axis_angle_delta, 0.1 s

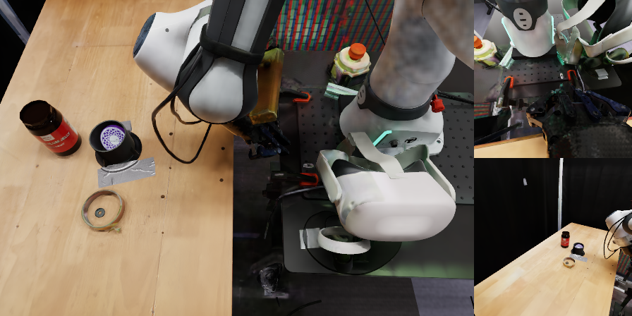R 203 87 69, -67 5 -74, 9 100 -1, 19. Camera 274 405 621, 3 -46 -89, -100 -7 0

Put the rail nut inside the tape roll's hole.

position: -1.5 -0.6 -0.2; rotation: 0.04 -0.91 -0.41 2.0; gripper: 1.9
